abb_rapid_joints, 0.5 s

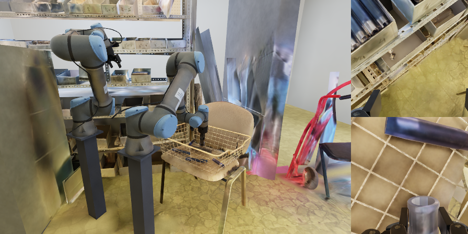R joints -91 -139 -114 -5 95 -110, 585 -354 18, 21 8 -98, 92 31 22, 34. L joints -45 -54 -112 -85 71 41, 372 297 588, 45 -2 -89, 0 -100 2, 88. Camera -669 -865 647, 82 49 -29, 52 -86 0
T_ROB_R: MoveAbsJ [-90.6,-138.8,-114.3,-5.2,94.7,-109.9], vmax, fine, tool0;
T_ROB_R: g_MoveTo 33.9;
T_ROB_L: MoveAbsJ [-45.1,-54.2,-111.6,-85.1,70.9,40.6], vmax, fine, tool0;
T_ROB_L: g_MoveTo 87.6;

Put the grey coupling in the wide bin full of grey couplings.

T_ROB_R: MoveAbsJ [-91.4,-122.0,-112.5,-31.6,99.3,-100.6], vmax, fine, tool0;
T_ROB_R: g_MoveTo 0.0;
T_ROB_L: MoveAbsJ [-58.4,-49.6,-124.3,-74.6,62.9,39.9], vmax, fine, tool0;
T_ROB_L: g_MoveTo 81.6;
